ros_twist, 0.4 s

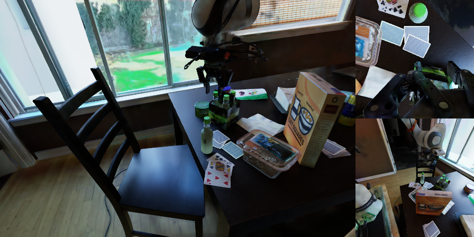R 606 13 228, 0 0 -100, 88 47 0, 47. Camera 95 396 514, 78 -33 -53, -44 -89 -8

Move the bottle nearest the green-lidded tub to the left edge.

twist: {linear: {x: 0.082, y: -0.079, z: -0.001}, angular: {x: 0.00, y: -0.01, z: -0.15}}
gripper: {position: 0.047}
